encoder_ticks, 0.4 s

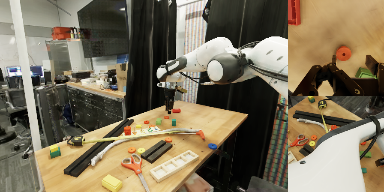R joints -19 53 -7 -58 12 110 -80, 722 -292 52, 4 6 -100, -79 62 1, 57. Camera 130 478 406, 71 -66 -24, -69 -73 -4
1828,2645,1965,1388,2179,3303,1138,57

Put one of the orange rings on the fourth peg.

1826,2685,1970,1436,2183,3301,1135,56
